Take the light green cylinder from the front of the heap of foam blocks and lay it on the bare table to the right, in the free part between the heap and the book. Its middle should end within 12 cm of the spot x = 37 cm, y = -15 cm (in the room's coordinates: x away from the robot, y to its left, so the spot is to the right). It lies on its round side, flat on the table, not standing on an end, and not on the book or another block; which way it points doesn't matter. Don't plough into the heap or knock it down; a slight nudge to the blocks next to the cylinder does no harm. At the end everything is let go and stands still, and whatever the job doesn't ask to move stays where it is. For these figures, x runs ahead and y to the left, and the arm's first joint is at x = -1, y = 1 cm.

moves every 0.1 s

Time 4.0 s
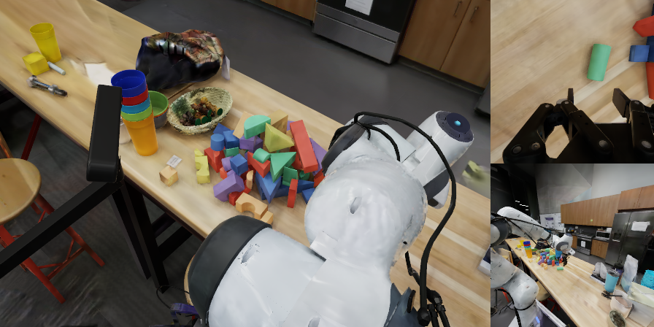C547 R569693386483597518473478594058e511588285

R490508509502512503500
R491508508503514503500
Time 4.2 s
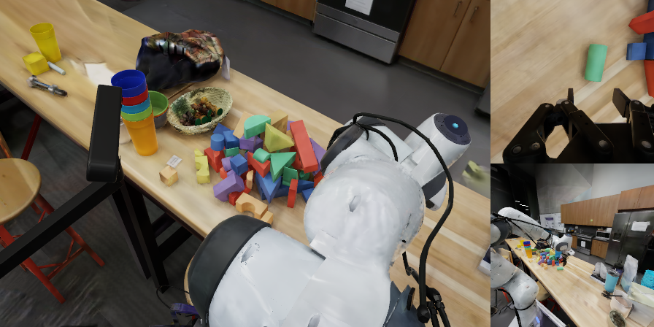C547 R569694387483597519479477595058e511588285

R491509507503515503500
R492508506503513503500
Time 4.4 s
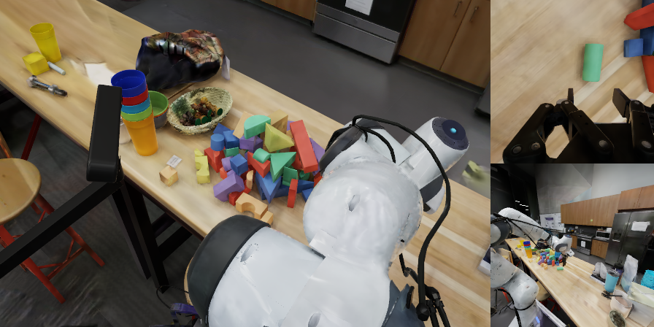C547 R568695388483596522485475596058e511588285

R492506504502510502500
R493503502501506501500
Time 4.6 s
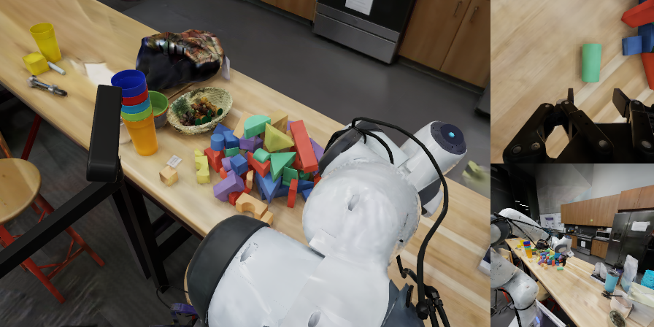C547 R568696388483596523489475596058e511588285

R494501501501504501500
R494500501501503501500
